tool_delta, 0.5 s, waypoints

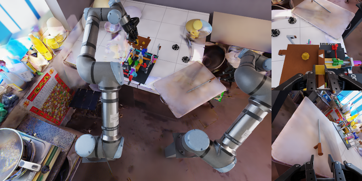R 666 1003 643, -90 44 -4, -38 -71 60, 38. L -10 820 855, 45 87 -21, -42 0 -91, 21. Camera 1068, -2 89 47, 100 2 0

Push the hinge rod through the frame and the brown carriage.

R501501553500499499501 L500500500500500500479
